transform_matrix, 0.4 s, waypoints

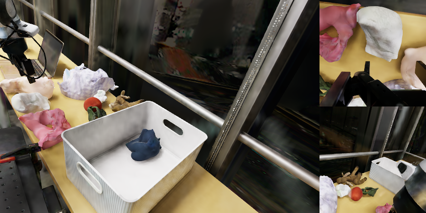R 379 428 157, 22 5 -97, -25 97 -1, 72. Camera 299 -412 538, 61 63 -48, 78 -59 22
matrix: -0.943 -0.248 0.220 0.379 -0.244 0.969 0.047 0.428 -0.224 -0.009 -0.974 0.157; gripper: 0.072

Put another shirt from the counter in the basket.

matrix: -0.933 -0.272 0.234 0.376 -0.276 0.961 0.017 0.426 -0.229 -0.049 -0.972 0.056
